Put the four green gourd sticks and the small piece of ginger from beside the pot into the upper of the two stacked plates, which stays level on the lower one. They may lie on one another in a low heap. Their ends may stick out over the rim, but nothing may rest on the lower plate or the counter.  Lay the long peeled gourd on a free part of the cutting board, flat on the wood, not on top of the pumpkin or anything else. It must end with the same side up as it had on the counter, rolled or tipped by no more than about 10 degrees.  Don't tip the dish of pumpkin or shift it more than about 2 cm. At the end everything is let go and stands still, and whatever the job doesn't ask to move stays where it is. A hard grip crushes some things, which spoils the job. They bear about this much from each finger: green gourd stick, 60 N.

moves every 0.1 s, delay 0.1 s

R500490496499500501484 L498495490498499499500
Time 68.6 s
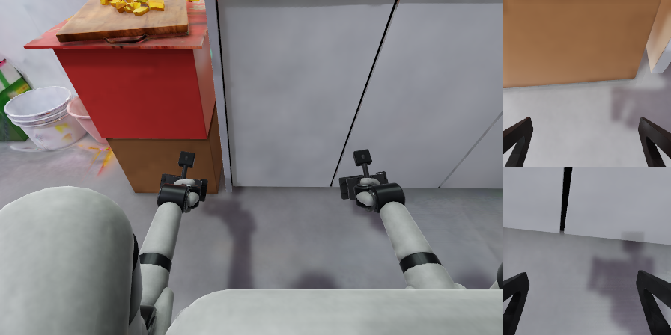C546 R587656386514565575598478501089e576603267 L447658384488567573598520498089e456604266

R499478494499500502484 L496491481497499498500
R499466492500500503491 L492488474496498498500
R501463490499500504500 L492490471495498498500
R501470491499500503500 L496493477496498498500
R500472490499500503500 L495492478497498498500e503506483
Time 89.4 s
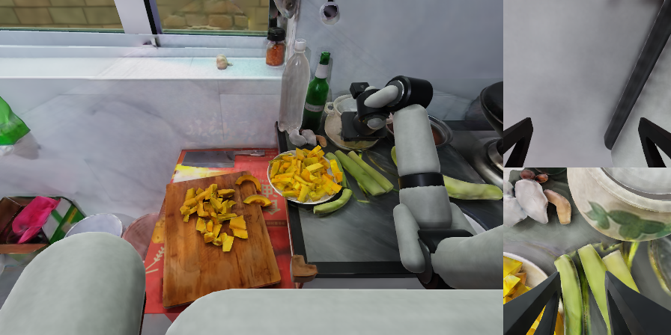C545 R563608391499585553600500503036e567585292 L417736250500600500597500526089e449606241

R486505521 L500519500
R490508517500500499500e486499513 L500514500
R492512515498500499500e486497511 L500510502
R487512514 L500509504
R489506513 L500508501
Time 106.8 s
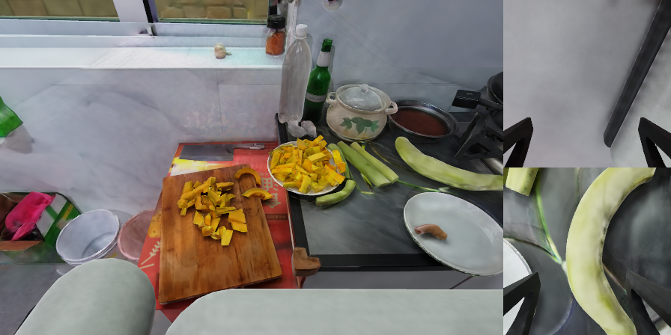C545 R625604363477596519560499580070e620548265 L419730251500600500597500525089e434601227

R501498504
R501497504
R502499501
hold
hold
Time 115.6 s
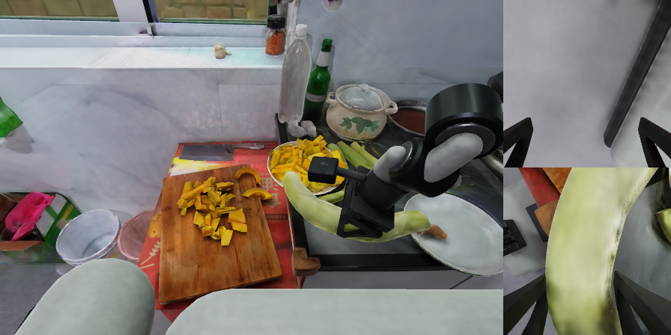C545 R537605313476597507537502593051e610523271 L419730251500600500597500525089e434601227

R470495506502498501490e483498525
R469496508503499499490
R457494507503496501490
R468495503501497501490
R470496503501497501490e476490520
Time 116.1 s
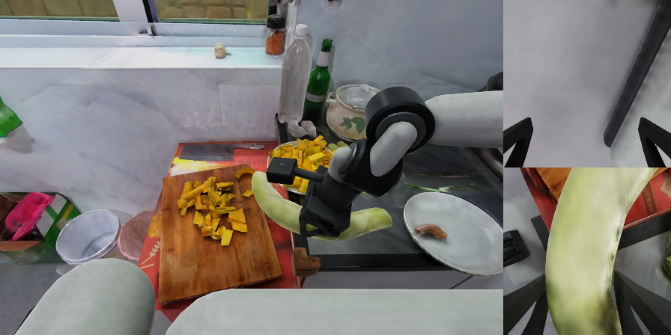C545 R521605313475597506533502594051e601526286 L419730251500600500597500525089e434601227

R468497506e470486522
R459494507503497501490
R466492506503497502490
R468495502501498502490e472489515
R464496504502499501490e463478514
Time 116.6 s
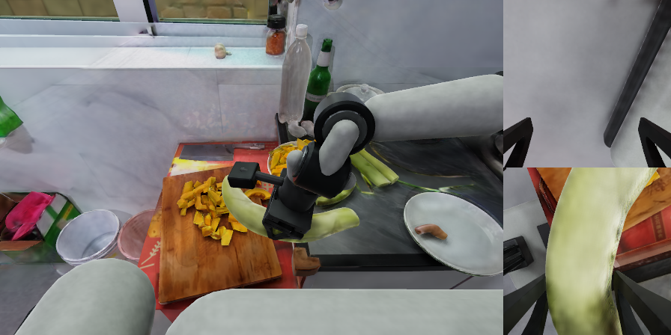C545 R508606313475597505531503595051e588524295 L419730251500600500597500525089e434601227

R458494507503497501490
R466491504503497502490
R467494503502498502490e467483506
R465495505e461483506
R456495504501497501490
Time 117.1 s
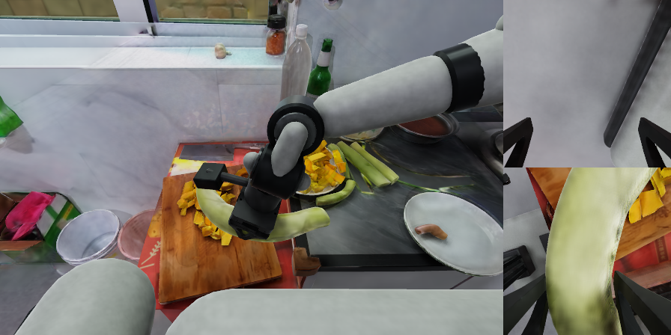C545 R494607315477597507530500595051e572519301 L419730251500600500597500525089e434601227

R465494500500497502490
R468501501e468493502
R467508502500499501490e463494502
R460511502501497501490
R468504496500497503490
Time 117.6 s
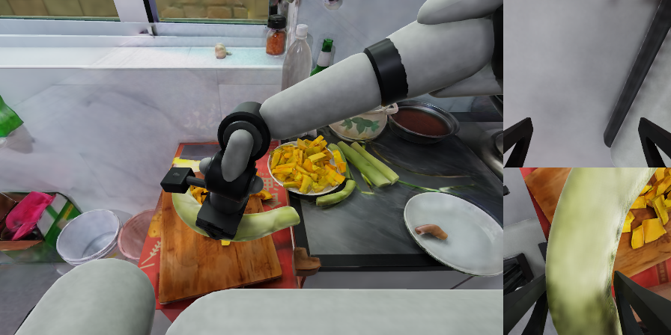C545 R479612316477597508526499596051e556518304 L419730251500600500597500525089e434601227

R480514496499499503490e477499499
R488525501e477501498
R488531501
R484516498
R488519497
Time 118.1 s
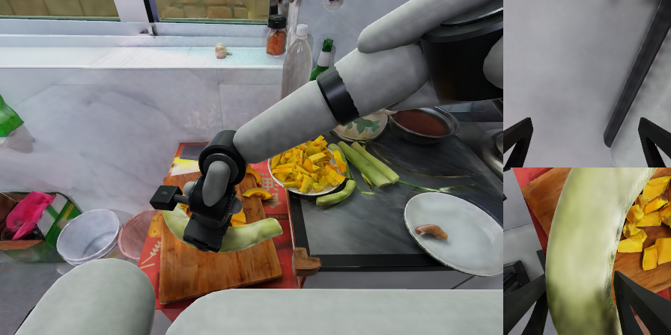C545 R474624315476597506526500597051e546522305 L419730251500600500597500525089e434601227

R492527500e481508498
R494534501e478511498
R492519498
R487513499499499503490
R490517499
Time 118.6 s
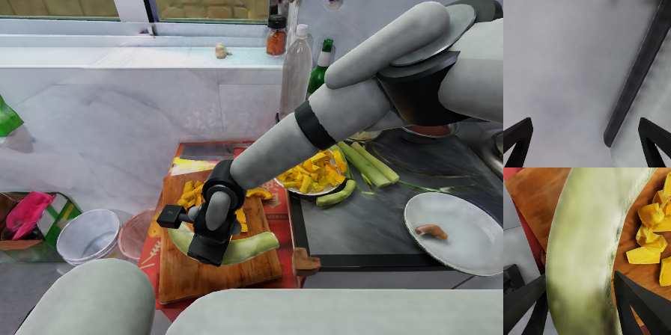C545 R473637315476597507525500597051e540528305 L419730251500600500597500525089e434601227

R494519500e487510498
R493514498e488505497
R490508499
R489504500
R492504499
